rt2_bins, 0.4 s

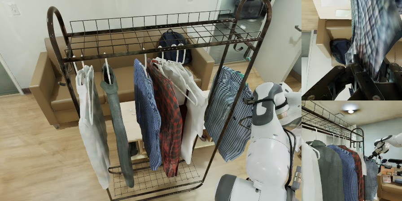R 717 -516 715, 77 1 -63, -1 100 0, 36. Camera 98 157 1426, 71 -16 -69, -22 -98 0

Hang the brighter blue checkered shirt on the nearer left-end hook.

0 108 126 152 128 130 128 151
